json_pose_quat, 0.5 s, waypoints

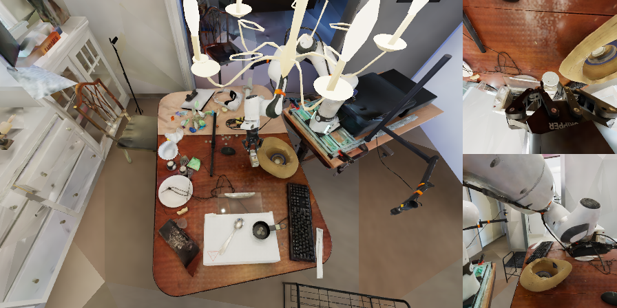R 578 30 180, 20 53 -82, -96 26 -6, 39. Camera 991 578 1195, -24 -49 -84, -90 43 0
{"arm": {"position": [0.578, 0.030, 0.180], "rotation": [0.253, -0.588, 0.752, 0.157], "gripper": 0.039}}

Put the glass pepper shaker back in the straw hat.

{"arm": {"position": [0.498, 0.043, 0.204], "rotation": [0.223, -0.710, 0.648, 0.163], "gripper": 0.000}}
